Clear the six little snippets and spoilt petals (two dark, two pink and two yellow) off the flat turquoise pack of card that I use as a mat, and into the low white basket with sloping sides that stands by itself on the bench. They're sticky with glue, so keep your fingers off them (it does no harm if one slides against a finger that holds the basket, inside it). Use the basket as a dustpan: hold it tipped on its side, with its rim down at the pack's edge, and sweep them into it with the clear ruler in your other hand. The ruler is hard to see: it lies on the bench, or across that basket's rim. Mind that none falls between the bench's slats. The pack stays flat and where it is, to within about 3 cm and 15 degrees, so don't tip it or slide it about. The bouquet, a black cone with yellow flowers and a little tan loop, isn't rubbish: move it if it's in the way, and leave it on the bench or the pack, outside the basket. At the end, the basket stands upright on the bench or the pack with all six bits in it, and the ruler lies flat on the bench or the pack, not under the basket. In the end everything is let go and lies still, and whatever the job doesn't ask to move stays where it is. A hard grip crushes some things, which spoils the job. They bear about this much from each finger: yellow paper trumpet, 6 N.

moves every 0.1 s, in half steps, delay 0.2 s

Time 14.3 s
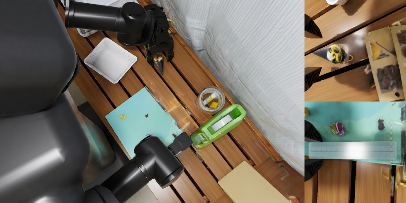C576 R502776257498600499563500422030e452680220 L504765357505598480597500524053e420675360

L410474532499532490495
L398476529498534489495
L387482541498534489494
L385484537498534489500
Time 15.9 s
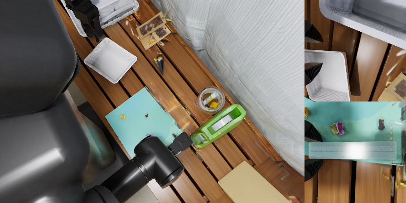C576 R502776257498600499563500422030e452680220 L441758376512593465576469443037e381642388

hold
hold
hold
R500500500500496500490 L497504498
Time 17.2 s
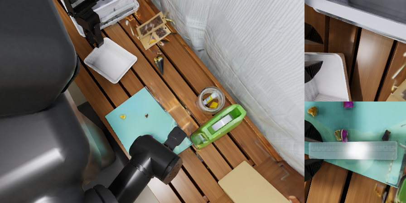C576 R501776257498600498581500441030e460679212 L441766374512593465575468442029e383647385

R502498508501462498490 L504518493500500500493
R497500508500462500490 L505516496
R502498508501464498490 L504512498
R499500504500468500490 L505508496
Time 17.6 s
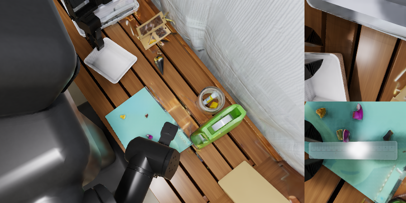C576 R501776258499600497593500464030e469678205 L442769373512593465575469442022e384650384

R498498506500474500490 L502506497
R501498506500478500490 L501506498
R501498503500484500490 L503504499
R502498504501488498490 L503502499
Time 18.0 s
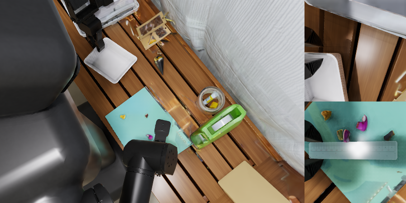C576 R501776259499600497599500484030e478676202 L442771372512593465575468442021e385652383

R499498504501494498490 L503502499500500500480
L502502501500500500480
L502500501500500500487
hold
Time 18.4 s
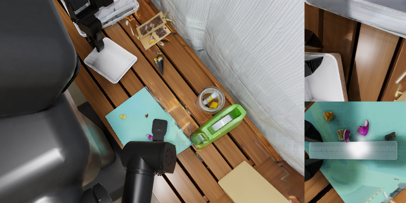C576 R501776259500600497599500490030e480675201 L442772372512593465575468442008e385652383

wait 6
R506500499 L498492499
R513500499 L499484497
R517494497502498501490 L499474497
R518490495 L499466497
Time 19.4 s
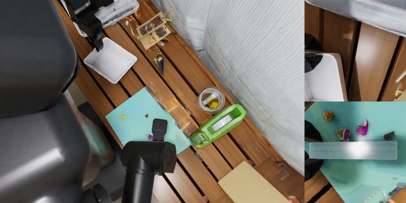C576 R502775260500600497600499490030e481675201 L442771371511593465575469442003e385651383

R515484495503494499490 L502472497502500497498
R508480498503492499490 L506482494505502496498
R502482494502484501490 L516484487509504494498
R500482493502480501490 L528482480511504490498
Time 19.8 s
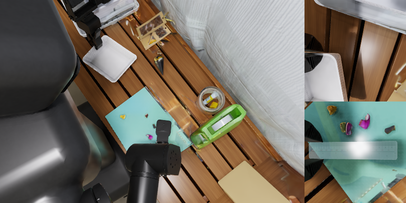C576 R505773259501600499600499493030e484673199 L442765371512593466574469441003e382647385

R500486488501476498490 L540478471514506485498
R499492487500472500490 L546476466519508482498
R498496482500468500490 L553472458522508481498
R501496479500468500490e526474474 L555470452520510480498
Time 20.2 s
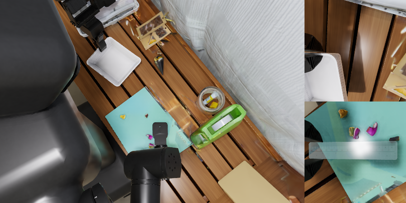C576 R505770256500600499599500511030e491669193 L450761367520595477569469434003e378645384

R498496477500466500490e525474476 L559470450520510477498
R495498478500464500490 L555472452520508477498e481524471
R496500481500464500490 L556476448520506477498e484534463
R495500485499466502490 L564476453523506476498
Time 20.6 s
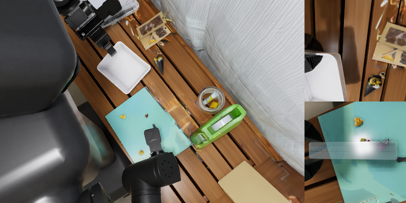C576 R505769253501600500595499531030e496664189 L460756360532594489561471426003e376647382

R495502485497464501490 L570478455524508475498
R495502485498462499490 L574480453522508474498
R494506484498460499490 L573482457523506472498
R496508481497460498490 L572484459521506471498
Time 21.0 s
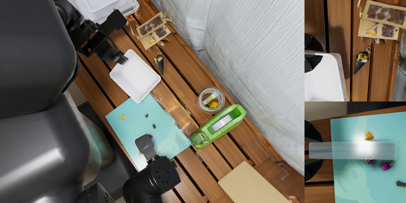C576 R505769250501600500584499555030e502659187 L473752352547588504552476418003e374655374

R497510483497464498490 L560492463520504473498
R497510483496466499490 L553494466522504474498
R498510484496472499490 L546500466522504474498
R500510488498478499490 L544504469520502473498
